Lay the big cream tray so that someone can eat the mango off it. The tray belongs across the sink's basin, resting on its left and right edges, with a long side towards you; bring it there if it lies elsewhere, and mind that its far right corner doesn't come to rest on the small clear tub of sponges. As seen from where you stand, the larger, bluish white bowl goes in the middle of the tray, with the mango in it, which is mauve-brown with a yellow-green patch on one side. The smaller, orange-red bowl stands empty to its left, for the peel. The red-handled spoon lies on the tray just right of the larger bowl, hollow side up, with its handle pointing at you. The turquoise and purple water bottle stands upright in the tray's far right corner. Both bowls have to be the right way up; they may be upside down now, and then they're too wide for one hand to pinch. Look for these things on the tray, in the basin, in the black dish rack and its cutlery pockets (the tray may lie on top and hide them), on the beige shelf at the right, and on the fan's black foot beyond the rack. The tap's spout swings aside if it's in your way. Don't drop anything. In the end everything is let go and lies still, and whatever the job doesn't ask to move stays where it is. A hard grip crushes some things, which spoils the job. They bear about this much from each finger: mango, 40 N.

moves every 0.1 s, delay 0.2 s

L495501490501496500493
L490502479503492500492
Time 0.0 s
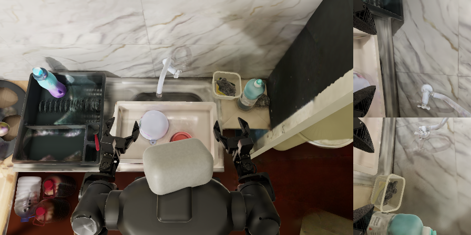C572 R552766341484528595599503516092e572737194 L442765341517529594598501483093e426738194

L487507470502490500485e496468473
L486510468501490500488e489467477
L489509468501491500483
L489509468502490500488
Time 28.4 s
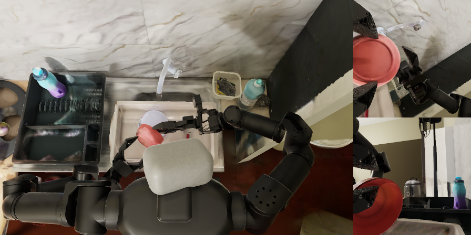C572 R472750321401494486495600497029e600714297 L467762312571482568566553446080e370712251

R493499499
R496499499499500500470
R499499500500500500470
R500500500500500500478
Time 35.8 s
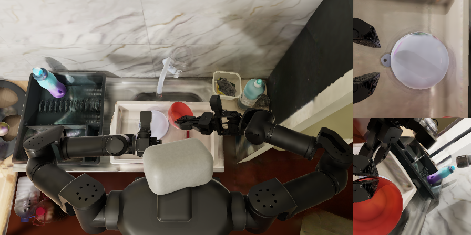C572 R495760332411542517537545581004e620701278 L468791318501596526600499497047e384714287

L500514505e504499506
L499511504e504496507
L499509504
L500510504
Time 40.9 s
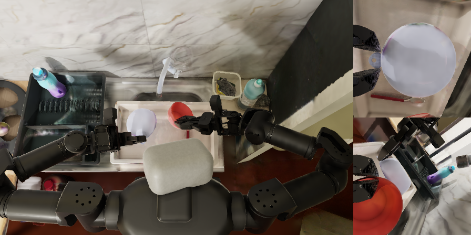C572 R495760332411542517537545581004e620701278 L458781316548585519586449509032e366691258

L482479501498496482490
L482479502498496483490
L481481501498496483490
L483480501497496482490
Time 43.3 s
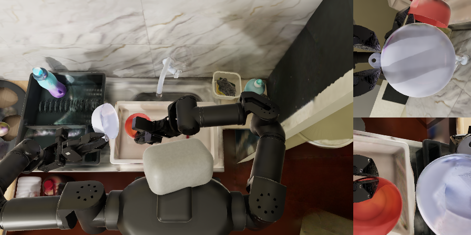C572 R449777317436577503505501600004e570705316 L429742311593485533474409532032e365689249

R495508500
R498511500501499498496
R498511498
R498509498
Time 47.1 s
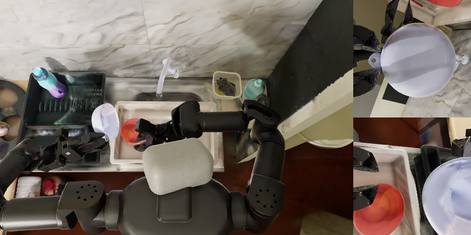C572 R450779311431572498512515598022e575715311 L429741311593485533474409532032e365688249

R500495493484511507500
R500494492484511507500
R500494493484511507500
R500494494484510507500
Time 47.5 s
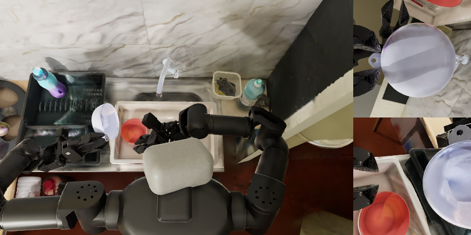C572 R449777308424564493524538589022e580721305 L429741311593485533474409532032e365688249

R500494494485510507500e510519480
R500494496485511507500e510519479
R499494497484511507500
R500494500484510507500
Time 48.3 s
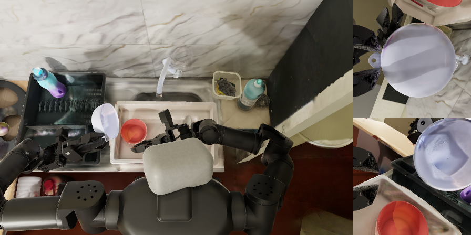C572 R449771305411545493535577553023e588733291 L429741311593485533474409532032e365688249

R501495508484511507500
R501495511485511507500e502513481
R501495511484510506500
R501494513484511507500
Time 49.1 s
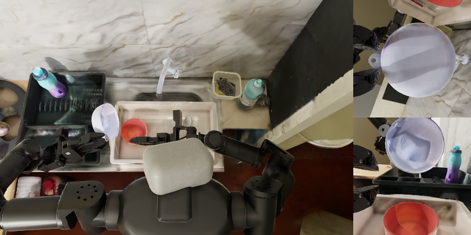C572 R448766312404527505527596503027e591741279 L429741311593485533474409532032e365688249

R500494512485510507500
R498493513486510507500
R495493511486509507500
R491496508491506505500e487511490
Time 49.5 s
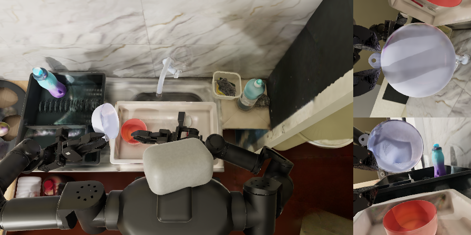C572 R449764318403521515517596478027e590744274 L429741311593485533474409532032e365688249

R490499504497502502500e487509495
R491501504
R493501504499501500500
R493501504
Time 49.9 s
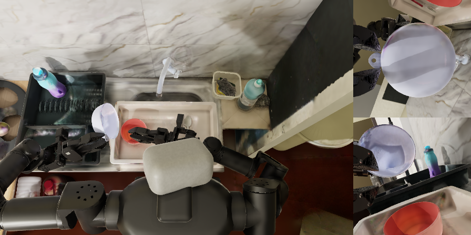C572 R445763320403517519510594467027e586748270 L429741311593485533474409532032e365688249

R493500503
R493501503
R494500503
R497501502
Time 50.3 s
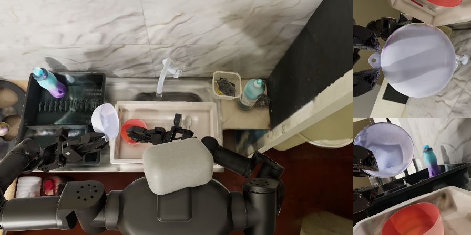C572 R442763321403518519510593466027e583749271 L429741311593485533474409532032e365688249

R500500501
R500500502
hold
hold
hold
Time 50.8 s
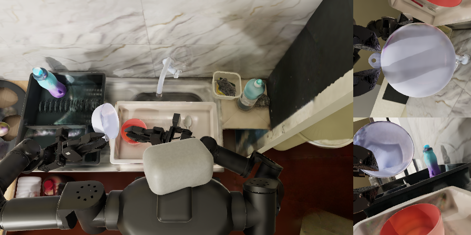C572 R441764321403518519510593466027e582749271 L429741311593485533474409532032e365688249

hold
R490500501499499501500
R483501502498498500500
R484501501499497500500
R487501501
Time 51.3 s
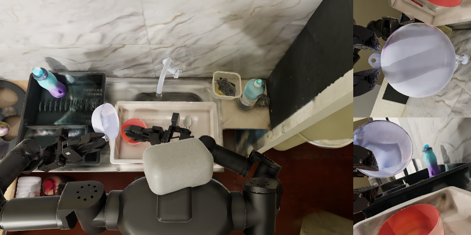C572 R439764322403518519510593465027e580749272 L429741311593485533474409532032e365688249

R489502502
R489501501
R494501501
R495501501
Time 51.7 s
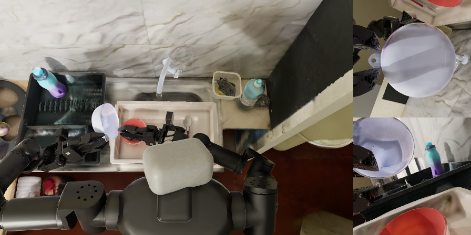C572 R433764322403518516511593465027e575750275 L429741311593485533474409532032e365688249

R494502501
R493502502
R493501502
R494501501
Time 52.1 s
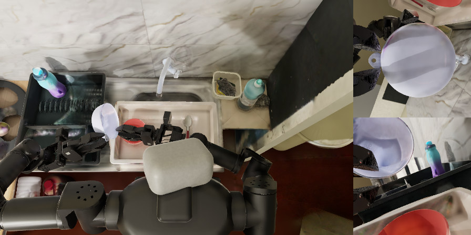C572 R431765323403518516511593465027e573751276 L429741311593485533474409532032e365688249

R496500500500500500472
R499501500500500500472
R500500501500500500481
hold
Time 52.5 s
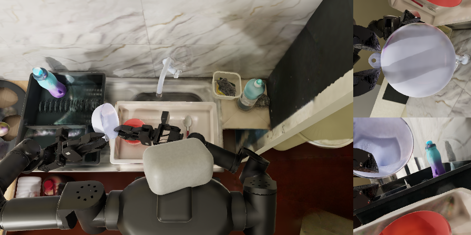C572 R429765323403518516511593465011e571751276 L429741311593485533474409532032e365688249

hold
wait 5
L500500500500500500540
L500500500500500500540
L500500500500500500540
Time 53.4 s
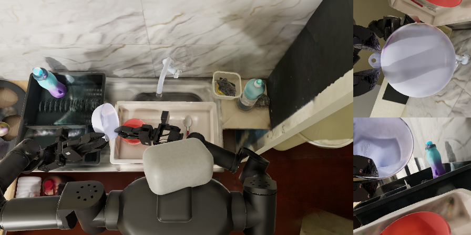C572 R429765323403518516511593465003e571751276 L429741311593485533474409532034e365688249

R500498499 L500500500500500500537
L500500500500500500525
L500500500500500500515
L500500500500500500506
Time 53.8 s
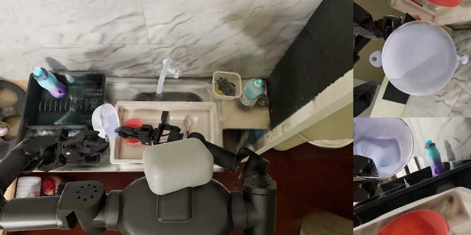C572 R429765323403518516511593465003e571751276 L429741311593485533474409532082e365688249

hold
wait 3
L488502497
L476504493
R508501501501498496497 L468508494499499504500
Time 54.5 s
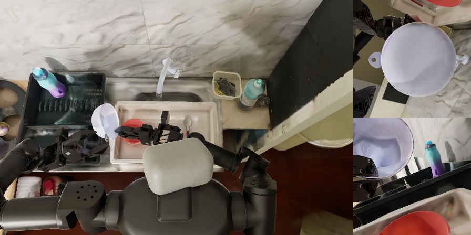C572 R429765323403518516511593465003e571751277 L429741311593484533474409532093e365688249

R516501502503497492497 L466510496498497506500
R526499505505496487497 L465510501499495510500
R531497506506495485497 L466511504498494514500
R534495508507494485497 L465511506498493516500
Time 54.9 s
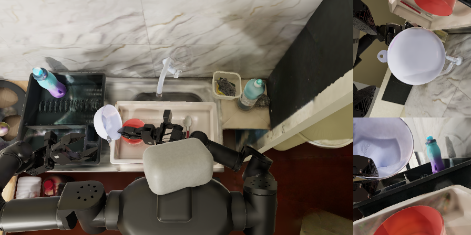C572 R434767323404526514520592468003e575749278 L417744308593490535478408532093e365687247

R534496507507494484497 L464510508498493515500
R534496507507494484497 L464511508498493515500
R533496507506494484497 L465511508498492516500
R534497508506494483497 L464510507498492516500
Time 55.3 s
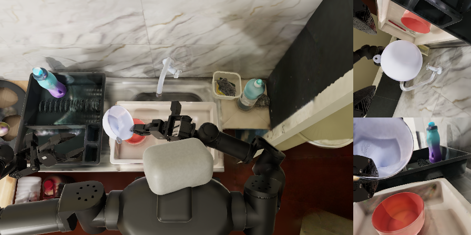C572 R447767325412547509544587478003e583742284 L403749310590511543495406535093e365683243

R534496507507494484497e510484511 L464510506498493516500e501483494
R534496507507494484497e509485510 L464510506497493516500e502482495
R534497507507494484497 L465512505497493516500
R534496508507494484497 L464511506498493516500
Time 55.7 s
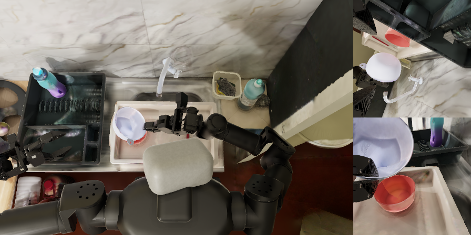C572 R461768327425566506565575491003e589734289 L390753313580532551512408539093e365678239

R534497507507494483497 L465511505497493516500
R533500506506494483497 L464510506497493516500
R533501506506494484497 L465510505498493516500
R533505506506494484497 L466510505498493516500
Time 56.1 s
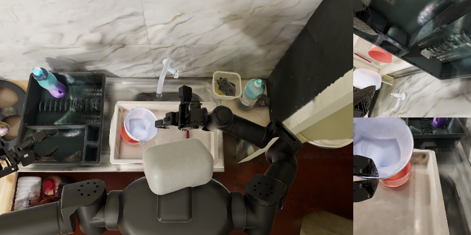C572 R476768329442581508582558503003e592727294 L375758315565551556528415545093e366673236

R533509506506494484497 L467511504497493515500
R531514505505495485497 L467510505497493515500
R530517506505496485497 L467510505497494515500e504486498
R527521505505496487497 L467510505497494515500e503487499
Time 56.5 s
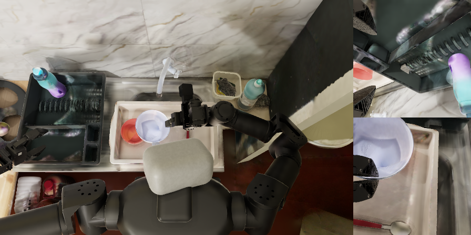C572 R489771331461591511592537515003e593721298 L361762317546566560541425552093e367669233

R524523504505496488497e504487505 L467512504497494516500
R517527502502497492497e503490504 L468511504497493515500
R509528503501498496497 L469510504497493515500
R505519502 L469511504497494515500
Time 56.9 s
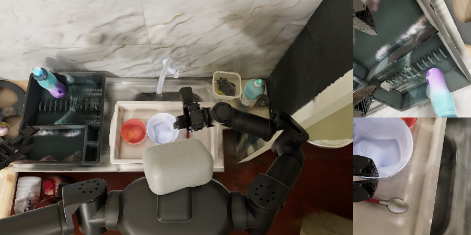C572 R498780333476596516595520523003e594719299 L346766320524576560552438559093e368665232

R502507499 L469511504497494515500
L469511504497493515500
Re501491504 L469512503497493515500
Re502490505 L469512504497494515500
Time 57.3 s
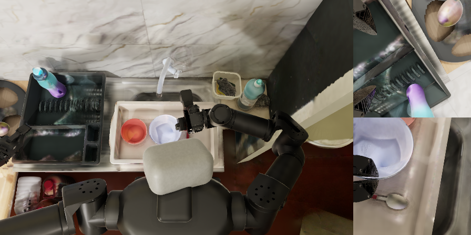C572 R500786333478596516596517524003e595718299 L332770322499582558558453567093e369664231

R502499501 L470513505497494514500
L471513505497494514500
L471514504497494515500
L470514504497494515500
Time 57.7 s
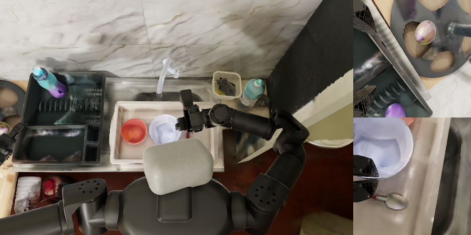C572 R500786334478596516596517524003e595716300 L317774323475581553559469574093e368666233

Re501491504 L471514504497494514500e495513519
Re501490505 L469514505497494515500e496516521
L469513504497494515500
L483510503498496508500
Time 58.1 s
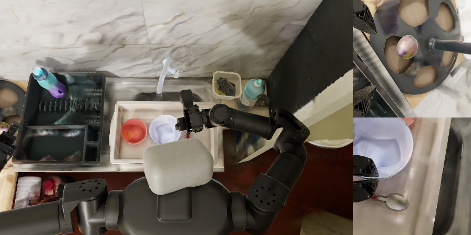C572 R500786333478596516596518524003e595715300 L304778325453575547557485581093e366671238

L485509503498497506500
L480508503498497507500
L482510504499497507500
L489507502499498504500
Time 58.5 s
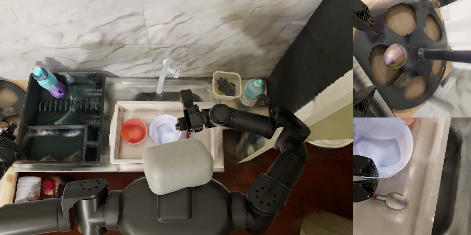C572 R500786333479596516596517524003e595714301 L295781327441569541553495584093e365677244

Re500492504 L492507502
Re500492504 L491507502499499501500
L493507503
L495507503
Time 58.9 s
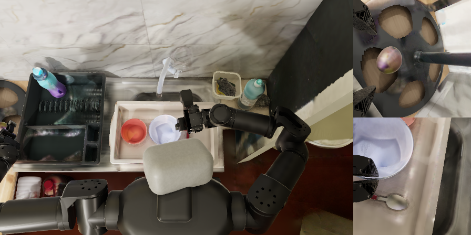C572 R500786333478596516596518524003e595713301 L291784328437567539551499586093e365682247

L494506503500500501500
L494505503
L495506502
L495505501
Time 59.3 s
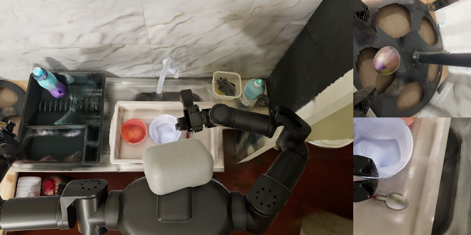C572 R500786333478596516596517524003e595712302 L288786329436566539551499586093e365685249

L498503500
Re500495503
Re500495503
hold
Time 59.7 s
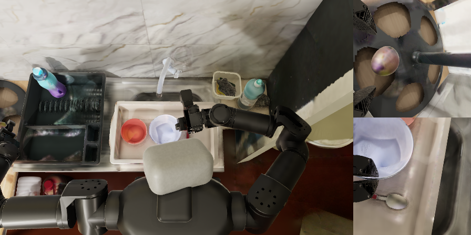C572 R500786333478596516596518524003e596712302 L287787330436566539551499586093e365687250

hold
hold
R499507500500500498504 L494508505499498500500
R499515501499500497500 L488516509498496499500
R499517501 L486520513499496498500
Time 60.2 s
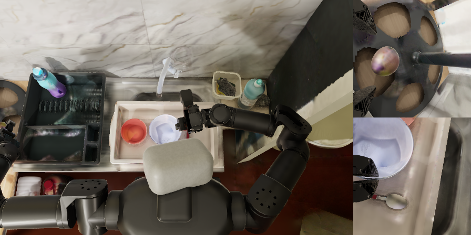C572 R500786333479596516596517524003e595711302 L286788330435566538551500586093e365688251

R500516500 L483518514499496498500
R500509499500500500520 L485515511499496498500
R500504499500500500520 L488511509
R499501500500500500516 L489509507
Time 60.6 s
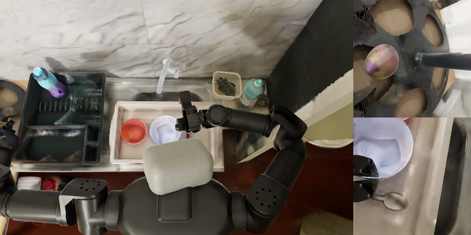C572 R500791334481597516596515523004e593713303 L281796333436569533546501589093e367698259

R499501500500500500506 L489509506
R502488498 L490508506
R505475496 L490508505
R511467497502500500500 L493505503500499500494
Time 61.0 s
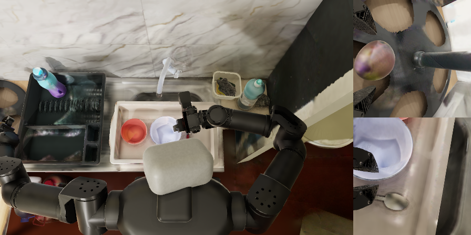C572 R501791333481597515596515523021e594712303 L277800336436570532545501589093e371706266

R517467498504500500500 L497501500500499500494
R514477498504500500500 L499499500500500500487
R518482497505501499500 L499499499500500500487
R526483495507501499500 L499499499500500500487
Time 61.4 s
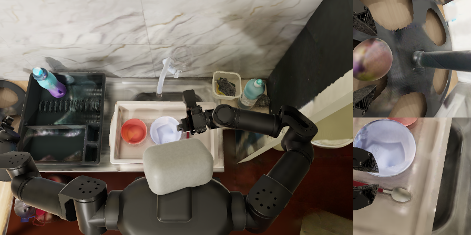C572 R505780331481597518596514524021e600708300 L275802337436570532545500589088e374711271

R532483496508500499500e529483476 L499499499500500500487
R532485495508500499500e528482474 L499500500500500500487
R532486495509500499500 L500500500500500500487
R532487494508500499500 L500500500500500500487
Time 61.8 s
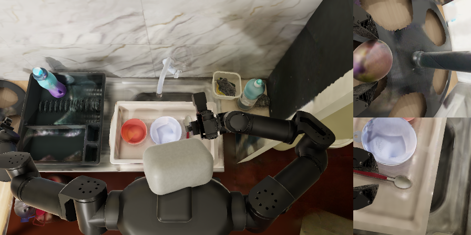C572 R516774330482595527596511524021e609703293 L275802337436570532545500589075e374710271

R532487494508501498500 L501501500500500500487
R532486495509501499500 L500501500500500500494
R532486493508500499500 L501501500500500500494
R533487493507500499500 L500500500500500500494
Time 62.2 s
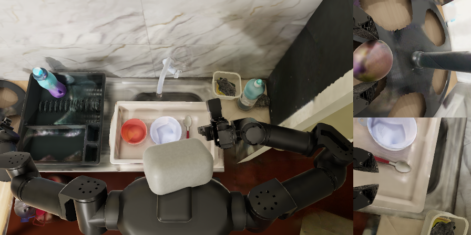C572 R529768328484591538597507525021e620697280 L275801337436569532545500589072e374710271

R519491496505500499500 L501501500500500500504
R517492497505501499500
R518492497505500499500
R520492497504501499500
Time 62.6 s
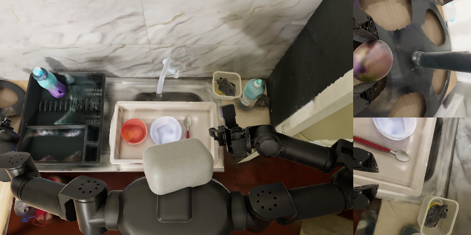C572 R539764326485587546597504525021e627691266 L275801337436569532545500589072e374710271

R512495498
R510495499503500500500
R510495499504500500500
R510496498
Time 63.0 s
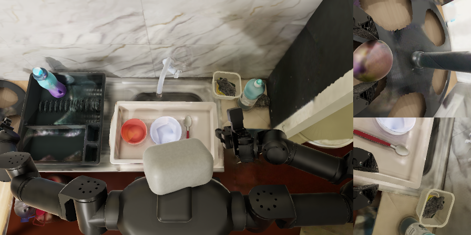C572 R545762325485585551597502524021e629687257 L275801337435569532545500589072e374710271

R507497498502500499500
R507497499
R506497499
R507496500502500500500
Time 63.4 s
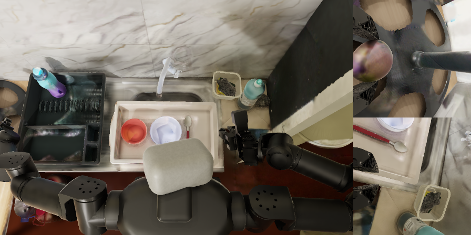C572 R549760325486583554597501524021e630685251 L275801337435569532545500589072e374710271

R506496500
R503499499
hold
hold
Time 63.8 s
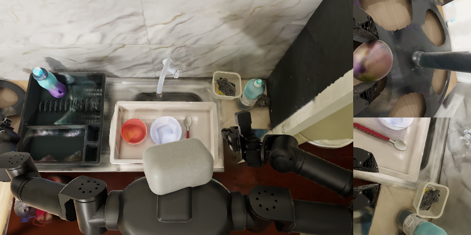C572 R551759325486582555597500524021e630683247 L275801337435569532545500589072e374710271

hold
L501487500
L502475500
L510463501501503500500
L518458500501504500500
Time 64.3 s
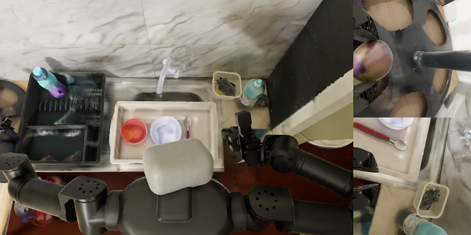C572 R551759325486582555597500525021e630683246 L276800337436570531545501589072e372707268

L530458500500506500500
L538457500499508500500
L541456500499508500500
L540455501500508500500
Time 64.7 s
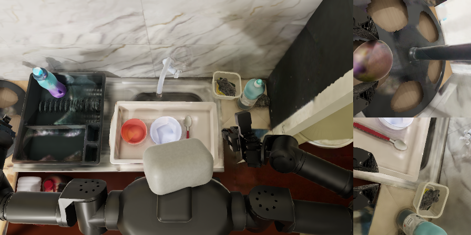C572 R551759325486582555597500525021e630683246 L286785336439571535551502586072e366691255

L540456502500508500500
L540458501500508500500
L536464502500508500500e505469482
L531471501500507500500e506473486
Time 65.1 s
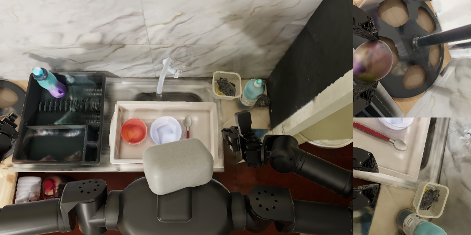C572 R551759325486582555597500525021e630683246 L303770336444573539560503580072e365676243

L529476500500506500500
L529479500500506500500
L530480501500506500500
L530481502500506501500
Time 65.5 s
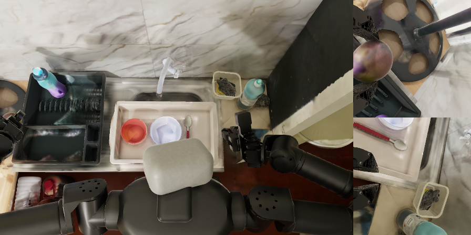C572 R551759325486582555597500525021e630683246 L317761336449574543567504574072e367666237

L531483501500506500500
L532485501500506500500
L532486501500506500500
L533488501500507500500
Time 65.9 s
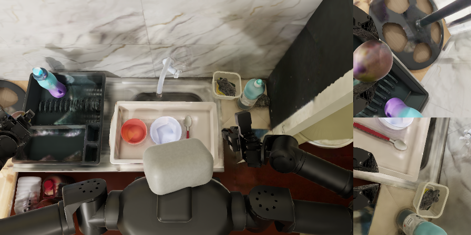C572 R551759325486582555597500525021e630683246 L330755335453575546574504568072e369662233

L533490501500507500500
L533491501500506500500
L533493501500506500500e504491498
L534494501500507500500e504491499
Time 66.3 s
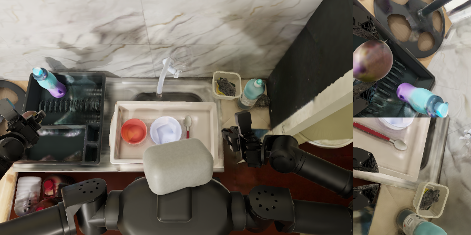C572 R551759325486582555597500525021e630683246 L345753335458576549580505560072e371659230

L534496500499507500500
L534496501499507500500
L534496501500507500500
L534497501500506500500
